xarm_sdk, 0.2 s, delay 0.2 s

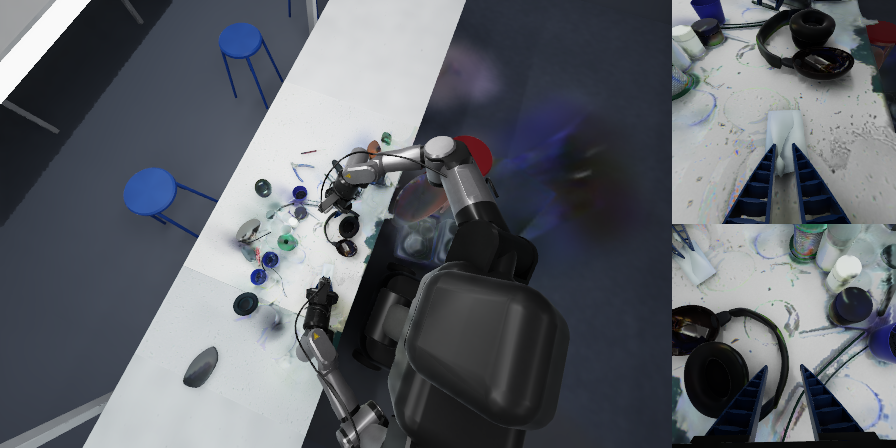R 400 -284 64, 14 40 -90, 94 -35 -1, 39. L 313 -23 16, 20 -76 -61, -97 -25 -1, 18. Camera 264 -15 1053, 10 -22 -97, -91 -41 0
right.set_servo_cartesian([400.4, -283.5, 63.8, -179.6, -25.3, 69.3])
right.set_gripper_position(327)
left.set_servo_cartesian([312.7, -23.2, 16.3, -179.3, -52.3, -75.8])
left.set_gripper_position(151)

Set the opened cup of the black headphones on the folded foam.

right.set_servo_cartesian([400.4, -283.5, 63.8, -179.7, -25.3, 69.4])
right.set_gripper_position(323)
left.set_servo_cartesian([313.4, -22.9, 14.5, -179.4, -52.2, -75.8])
left.set_gripper_position(113)
